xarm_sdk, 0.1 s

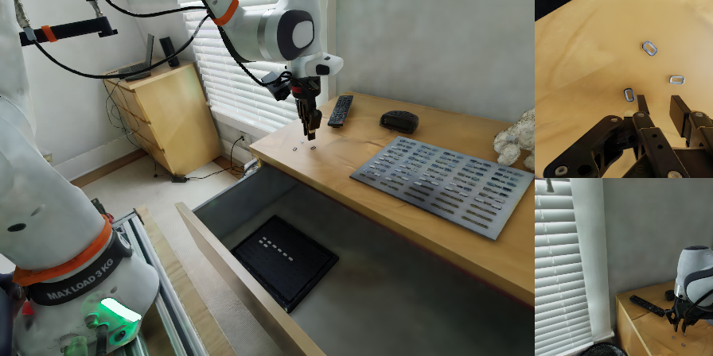R 572 91 37, 0 -1 -100, 40 92 -1, 27. Camera 121 -403 407, 40 69 -60, 79 -60 -16
arm.set_servo_cartesian([572.3, 91.3, 36.7, -179.3, 0.4, 156.4])
arm.set_gripper_position(261)

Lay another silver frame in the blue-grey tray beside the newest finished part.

arm.set_servo_cartesian([567.4, 108.9, 39.4, -179.9, 0.0, 153.3])
arm.set_gripper_position(265)
